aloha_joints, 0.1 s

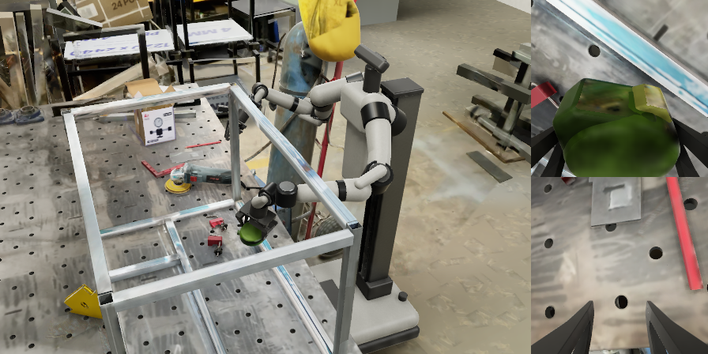R joints 20 43 49 -123 70 77 -1, 400 -434 64, 66 12 -74, -14 -95 -27, 41. L joints -39 51 -25 -88 -26 -43 -82, 513 245 103, 10 -17 -98, -58 79 -19, 77. Camera 933 1493 1217, -28 -77 -56, -94 34 0
[-0.682, 0.883, -0.441, -1.529, -0.446, -0.743, -1.433, 0.86, 0.348, 0.753, 0.856, -2.152, 1.226, 1.341, -0.019, 0.45]

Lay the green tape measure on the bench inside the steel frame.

[-0.715, 0.770, -0.424, -1.419, -0.631, -0.684, -1.453, 0.41, 0.161, 0.976, 0.662, -1.956, 1.167, 1.337, -0.009, 0.46]
